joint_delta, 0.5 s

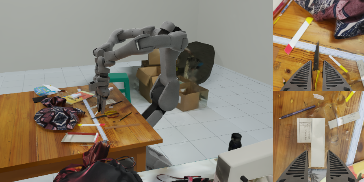R joints -3 -62 -99 -120 2 -48 72, 446 -225 36, 0 0 -100, 98 18 0, 62. L joints -16 30 121 -95 -174 11 61, 522 85 46, 13 2 -99, 23 -97 1, 35. Camera 872 1751 803, -32 -88 -34, -94 34 0

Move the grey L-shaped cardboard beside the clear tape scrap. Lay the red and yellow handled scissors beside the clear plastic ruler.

R555513437502547495458499 L478499527481515525476501
